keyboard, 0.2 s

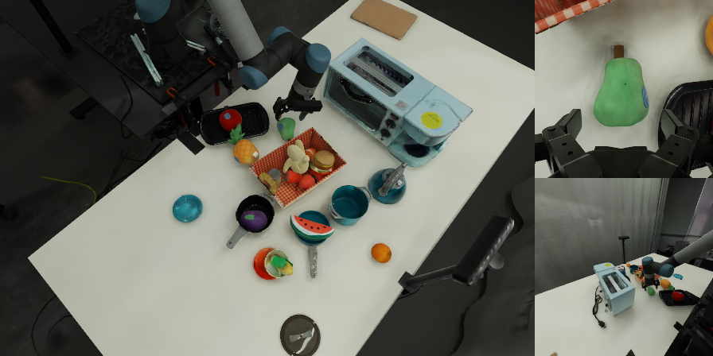R 82 997 749, -24 97 -4, -95 -24 -19, 82. Camera 1066, 0 89 45, 100 0 0

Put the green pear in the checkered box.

> a3 f12 s1 x1
